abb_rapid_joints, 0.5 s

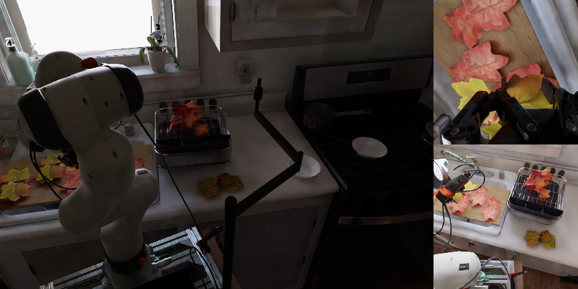R joints 8 -26 5 -159 -12 138 -24, 380 50 162, 11 -16 -98, -70 68 -19, 56. Camera -635 10 936, 71 -35 -61, -44 -90 1
MoveAbsJ [7.6,-25.7,4.9,-159.1,-11.9,137.7,-24.0], vmax, fine, tool0;
g_MoveTo 55.7;

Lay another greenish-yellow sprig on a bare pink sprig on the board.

MoveAbsJ [5.5,-11.6,9.9,-162.1,-21.0,156.8,-16.2], vmax, fine, tool0;
g_MoveTo 44.5;
